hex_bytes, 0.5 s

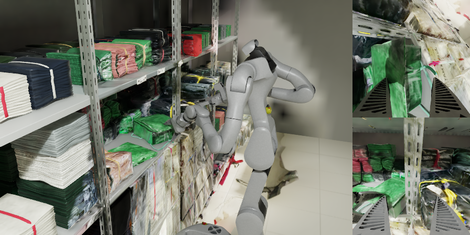R 135 643 2022, -86 35 37, 39 0 92, 119. L -46 796 1908, -45 64 62, 37 77 -52, 108. Camera 870, 0 34 94, 100 0 0

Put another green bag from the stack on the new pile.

8008008008008008000317F07CD70CCF88007FC604
